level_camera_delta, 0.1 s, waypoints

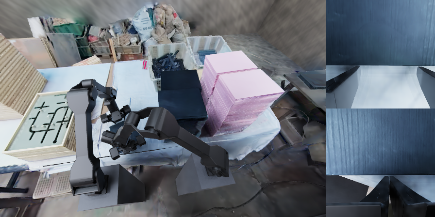R -192 736 241, -8 99 15, 88 0 48, 0. L -296 744 439, 8 99 -14, -88 0 -48, 59. Camera 766, 0 81 59, 100 0 0

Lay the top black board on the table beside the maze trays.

R497508505501499501500 L501513496498499499501
